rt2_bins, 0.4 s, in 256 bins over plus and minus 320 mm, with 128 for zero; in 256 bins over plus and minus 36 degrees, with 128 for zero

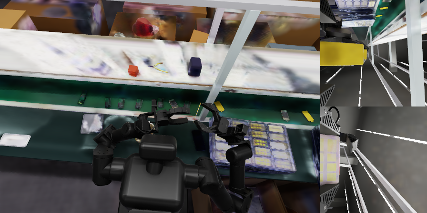R 286 -187 514, 23 86 45, 94 -32 14, 93. L 273 -162 495, 15 -99 8, -11 6 99, 108. Camera -181 -17 1269, 54 2 -84, 7 -100 3

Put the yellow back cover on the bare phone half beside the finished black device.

0 128 128 128 128 128 128 60 127 126 128 128 126 129 141
